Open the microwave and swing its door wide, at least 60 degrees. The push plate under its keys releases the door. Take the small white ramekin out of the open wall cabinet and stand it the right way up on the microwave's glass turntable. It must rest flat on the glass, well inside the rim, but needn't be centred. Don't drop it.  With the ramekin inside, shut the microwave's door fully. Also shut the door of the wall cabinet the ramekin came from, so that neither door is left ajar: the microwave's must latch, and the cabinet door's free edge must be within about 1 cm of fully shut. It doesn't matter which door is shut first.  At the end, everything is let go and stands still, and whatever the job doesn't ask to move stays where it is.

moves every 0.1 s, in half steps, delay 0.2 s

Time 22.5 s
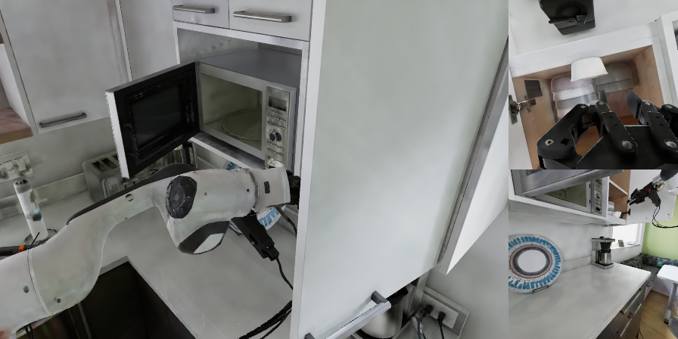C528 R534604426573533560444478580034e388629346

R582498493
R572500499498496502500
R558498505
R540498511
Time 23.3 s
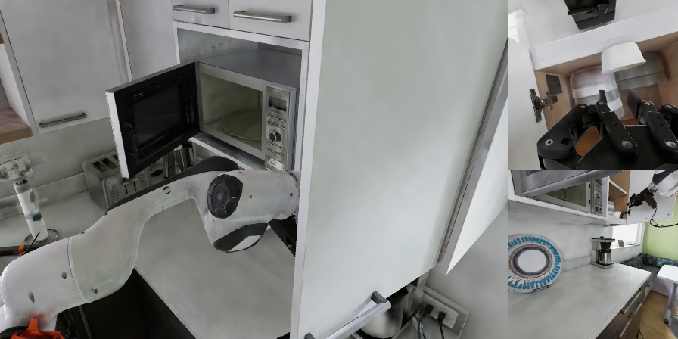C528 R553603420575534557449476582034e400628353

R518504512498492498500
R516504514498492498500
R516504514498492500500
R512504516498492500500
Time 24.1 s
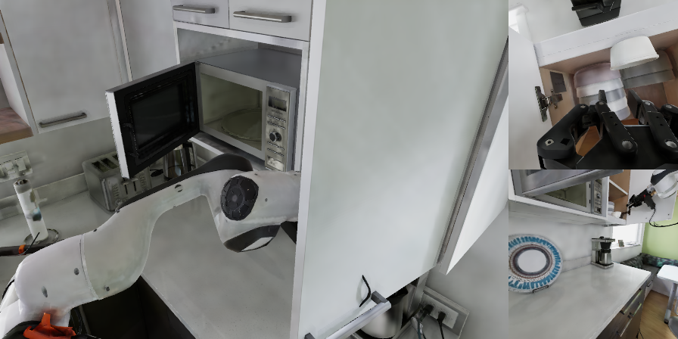C528 R558603418575535557448476582034e405629356

R498506518500494500500
R498506516
R498504510
R500502504
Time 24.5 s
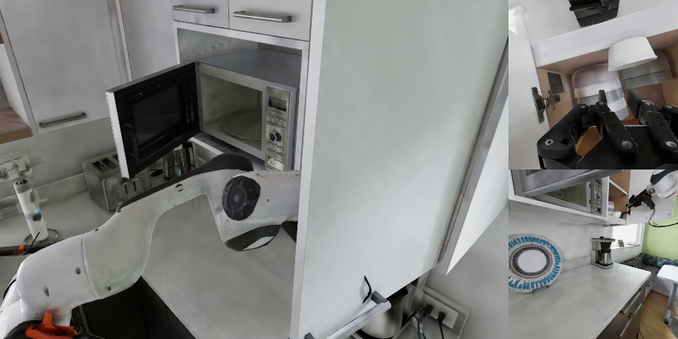C528 R558603419574535558447476581034e405629356

hold
hold
hold
hold
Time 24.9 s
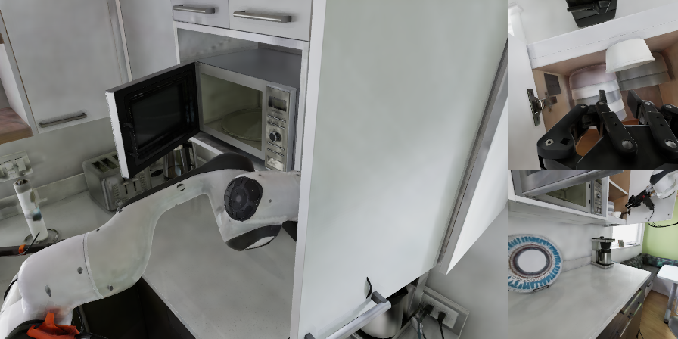C528 R558604420573535559446476581034e406629357

hold
R512506510500498500500
R526510522500496500500
R547518537498492498500
R563522549498492498500
R555516539498494498500
R557516537
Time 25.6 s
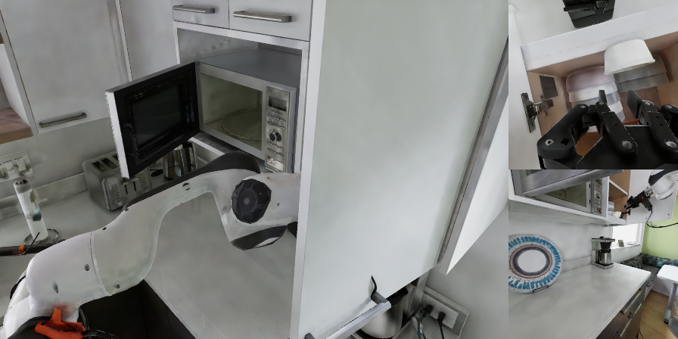C528 R561605423571534561443476579034e408629359

R550514533498496498500
R540510523
R536514519
R532516514
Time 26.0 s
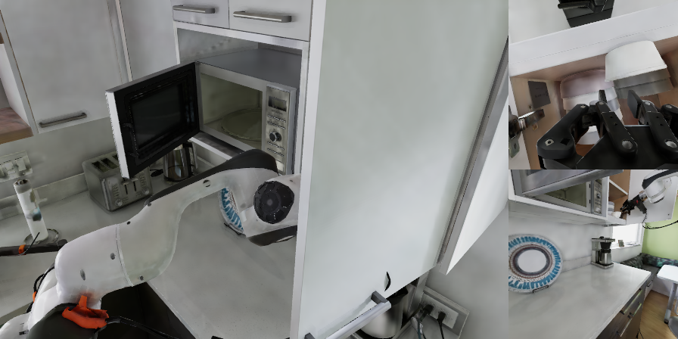C528 R567609430569534564441477577034e415631365

R526514508
R524514506
R522512502
R522512500
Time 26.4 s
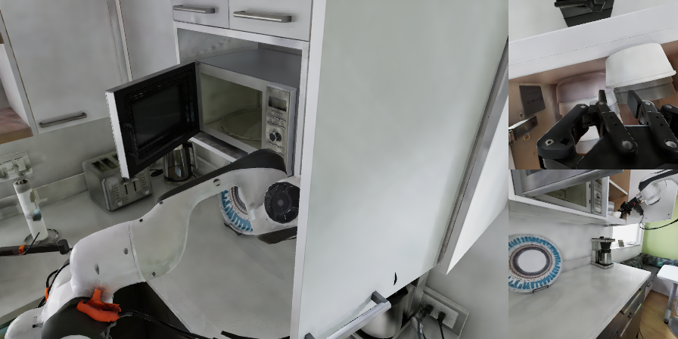C528 R571611434568535564440477576034e419632368

R520512498
R522512496
R522512496
R520510494
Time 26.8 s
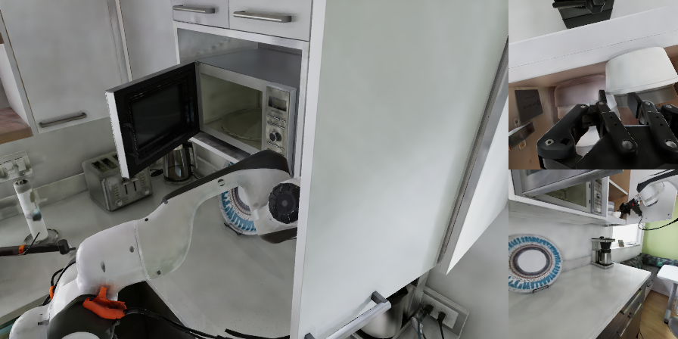C528 R572613436568535565439477576034e420633370

R518508492
R516504488
R514500486
R514498486
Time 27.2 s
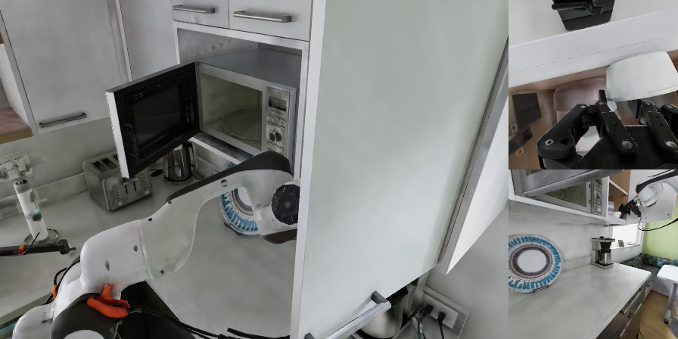C528 R573615437568535565439477576034e421633371

R514500486
R512500488
R508500494
R504498500
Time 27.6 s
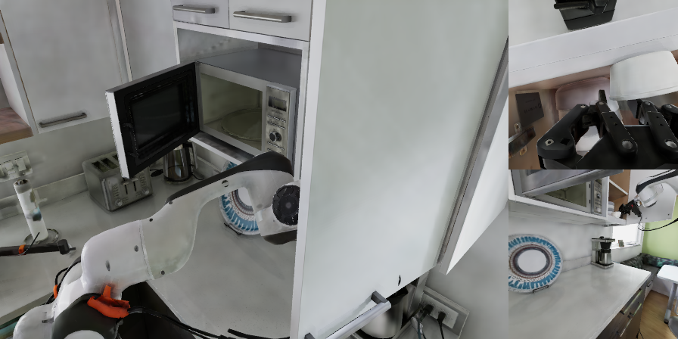C528 R574615435568535564440477576034e422633371

hold
hold
hold
hold
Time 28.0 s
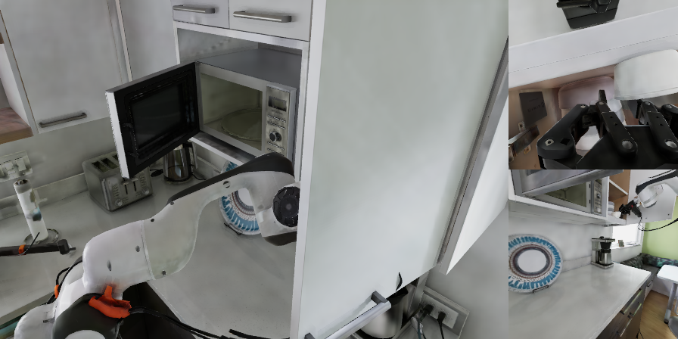C528 R575615435569534564440477577034e422634371

hold
R500500498500500500465
R500502500500500500465
R500502500500500500469
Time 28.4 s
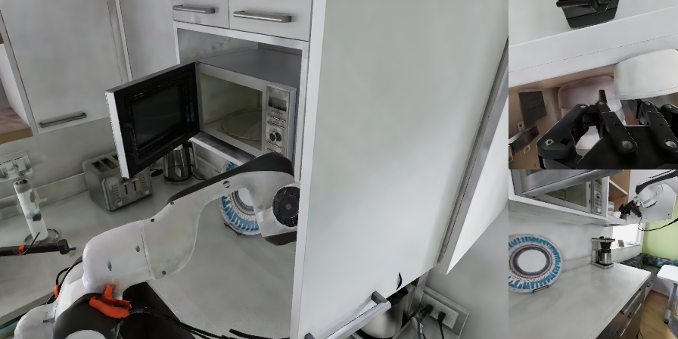C528 R575614435569534563440477577032e422634371

R500502500500500500479
R500502500500500500488
R500502500500500500493
R500502500500500500493
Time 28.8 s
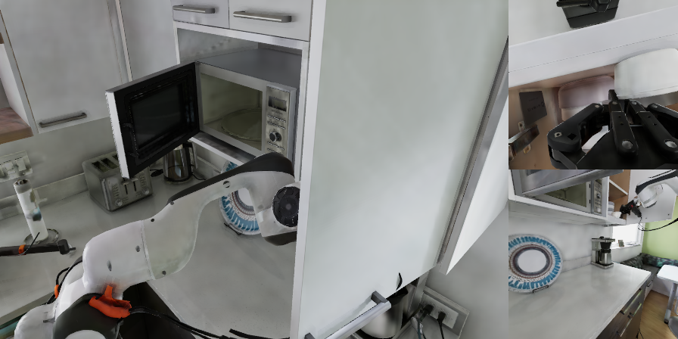C528 R575614435569534563441477577007e422634371

R500502500500500500493
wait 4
R498490498
R498480494
R484468480
R472456468
R447454453
R425458441
R419472443498498506493
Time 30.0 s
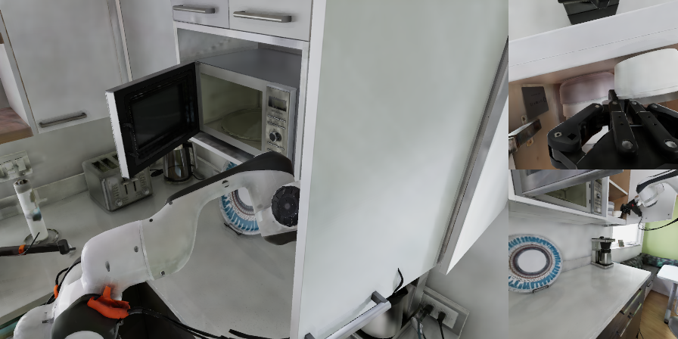C528 R575612433570533563441478577007e421633370

R401486453498498508493
R388496468498496508493
R386502478498496508493
R380504496500496508493
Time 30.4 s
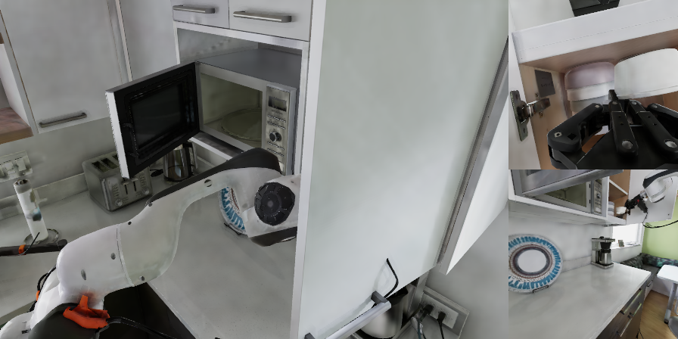C528 R567605426571532562441480578007e414631364

R378504508502498506493
R380506516
R386508532502496504493
R395510542
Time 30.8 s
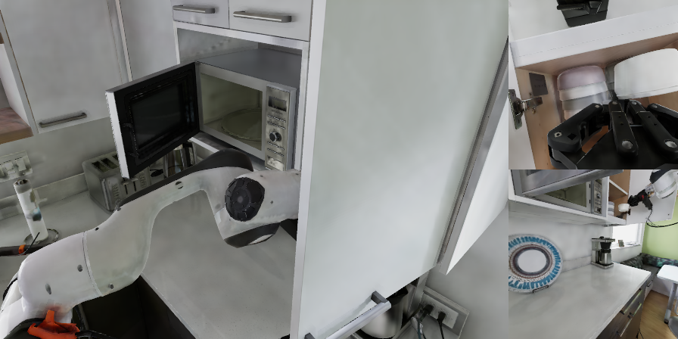C528 R554603426570533564440479577007e404629356

R403512547500496504493
R430512529
R436512531500500502493
R436510533500500502493
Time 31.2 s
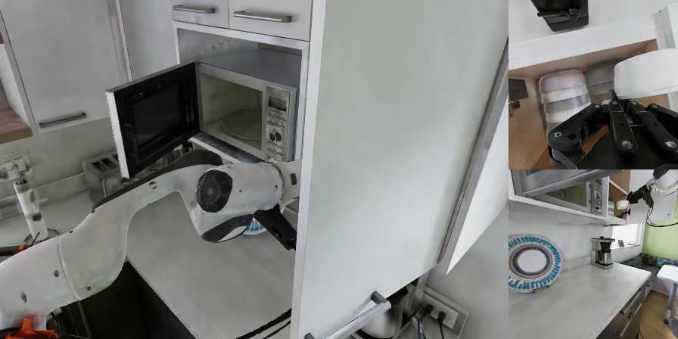C528 R540603434567533566437478574007e396628351

R429508545500500502493
R441506535
R439504535502500502493
R439504535502500502493
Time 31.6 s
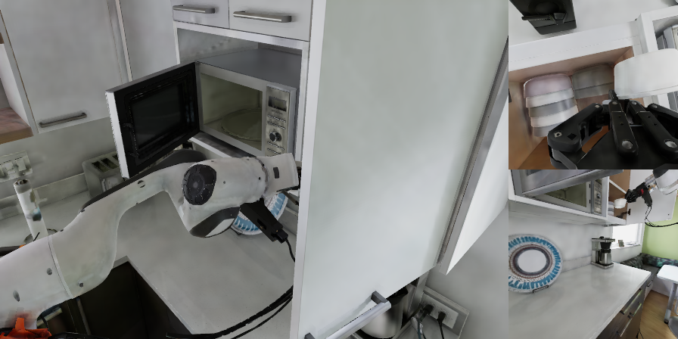C528 R532604442565533568435478573007e393628350

R431504543500498502493
R444504531
R443504535
R441504535500502500493
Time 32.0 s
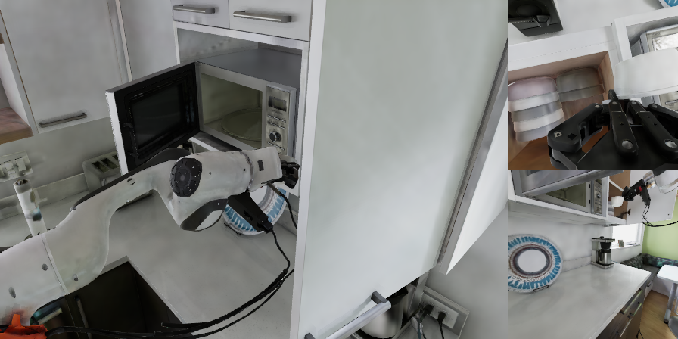C528 R523604451563533570433478571007e390629350

R433504545502500500493
R444504533
R444502533
R443502535500500502493
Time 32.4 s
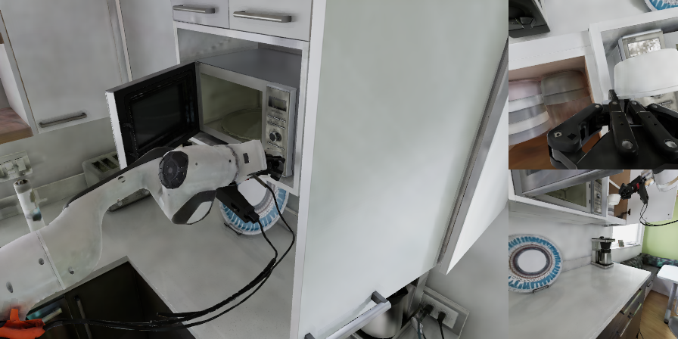C528 R515604460562532572431478569007e388629351

R435500543
R448500531
R446500533500500500493
R447500535
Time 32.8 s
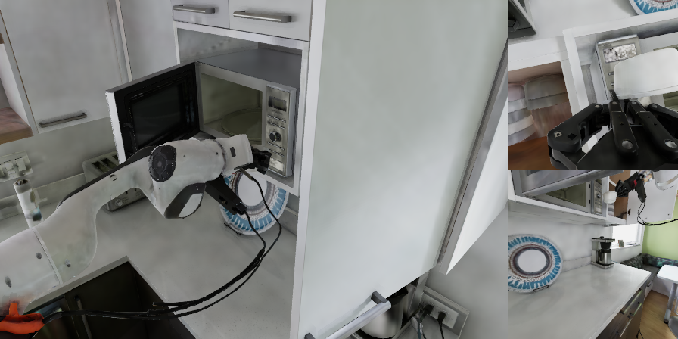C528 R507604468559532574429477567007e386629351

R439500543502500500493
R450498531
R448498533502502500493
R449498535502502500493
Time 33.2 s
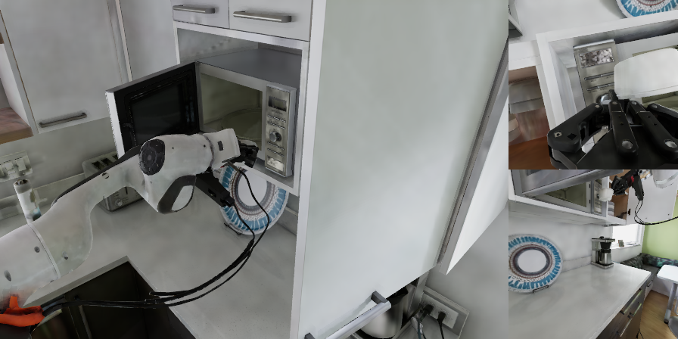C528 R498604477557532576427477565007e385629353

R441498545500500498493
R454498533
R457498539
R461496545502502500493
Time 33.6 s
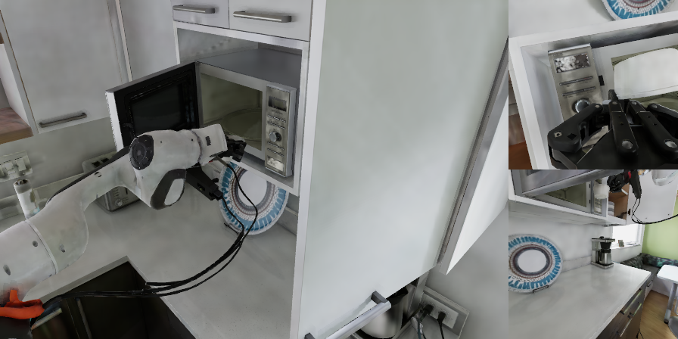C528 R490604485555531577425477563007e384629354

R455494555
R459490565
R469486564
R483482558
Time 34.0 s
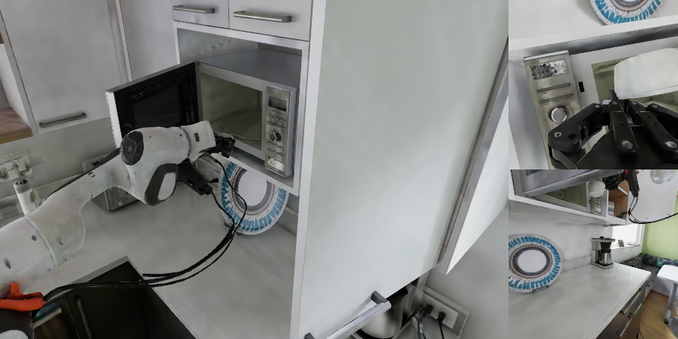C528 R482605493554531578424478561007e383629356

R493480550504504500493
R501478534
R502478526
R502476522
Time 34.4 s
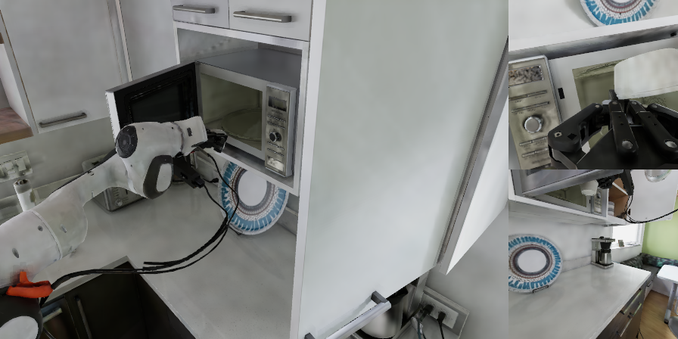C528 R477606502554531578424478561007e384629360

R502478520
R500478520
R502480518
R502480518
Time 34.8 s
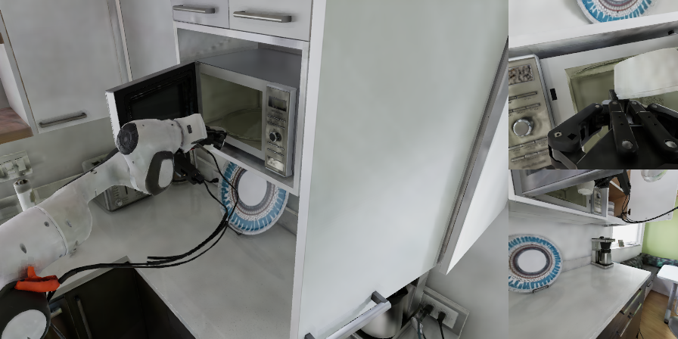C528 R476606506554531578424477561007e385629363

R502480516
R502482512
R504482506
R506484500
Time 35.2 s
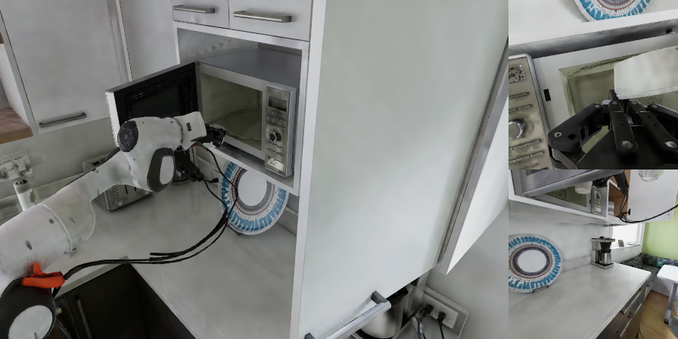C528 R475605509554531578424477561007e387629365

R506484498
R506484496
R504484496
R504486498
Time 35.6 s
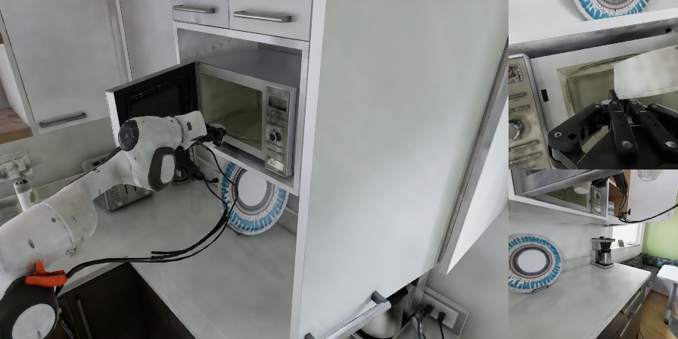C528 R475605509554530578424477561007e387629365

R502492498
hold
hold
R500504498
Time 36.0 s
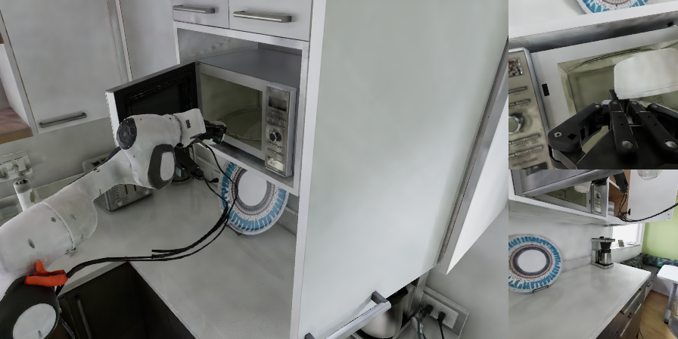C528 R476603509555529578425477562007e388629366

hold
hold
hold
hold
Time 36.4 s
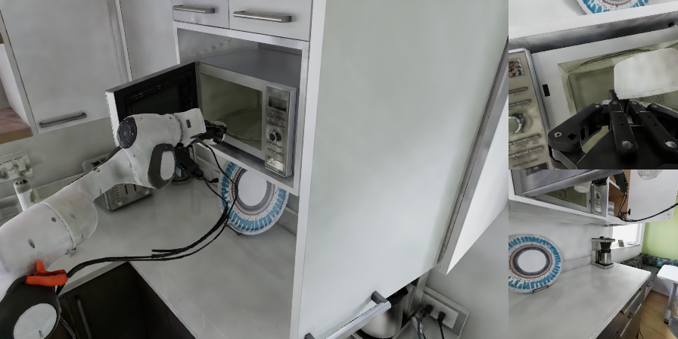C528 R476603509555530578425477562007e388629366

R514500518
R531502538
R551502559
R565502575500498500493
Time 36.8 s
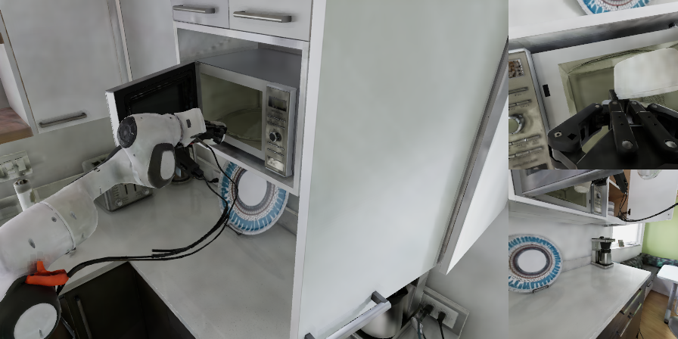C528 R476603510556530577425477563007e389629366

R565498575
R567494579
R565492583
R559490581
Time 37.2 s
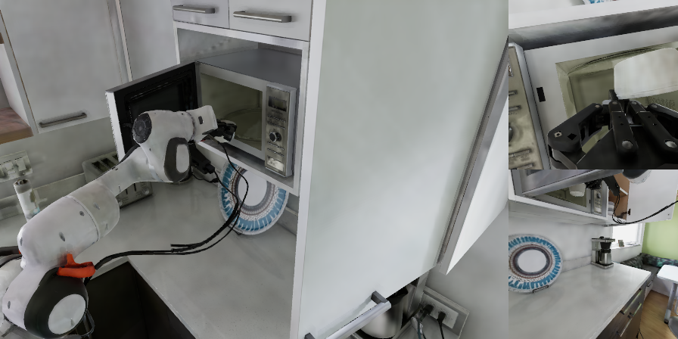C528 R485605518557531576426479564007e398629373

R559492585502494502493
R557496591502494502493
R545496589502494502493
R541502591502492502493
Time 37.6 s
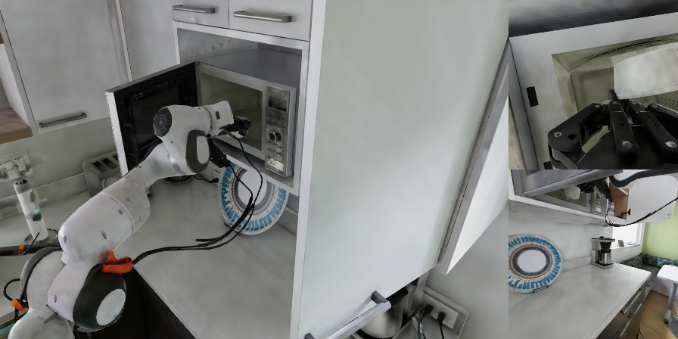C528 R495604526558531576427479564007e412633381

R539508589502492500493
R525506576502494500493
R519510572502494498493
R513512566500494496493
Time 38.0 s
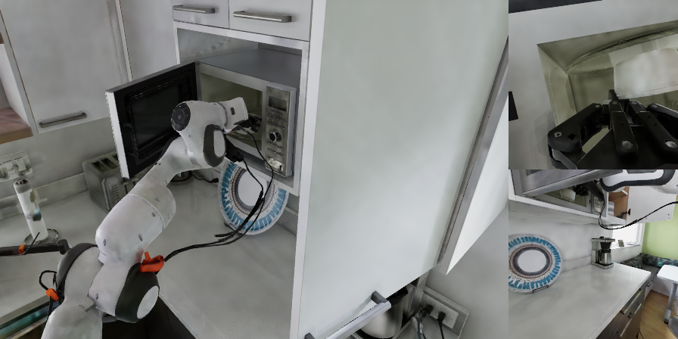C528 R504605535557532576427477564007e423640391

R509512556500494496493
R503514552500492494493
R495514548498492494493
R491514544498492494493
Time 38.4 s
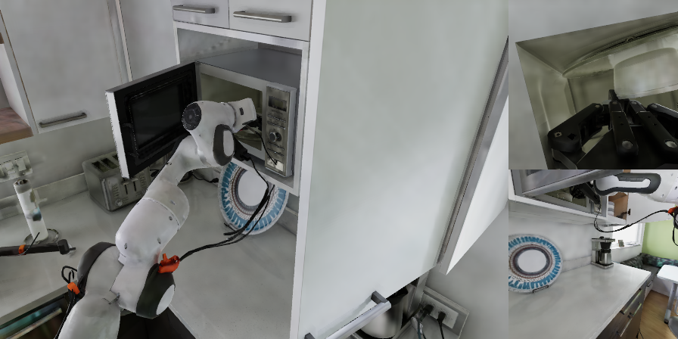C528 R509607540557532576427475564007e429647399

R485514540498494494493
R483514538498494492493
R479516534496494492493
R479520534496494494493
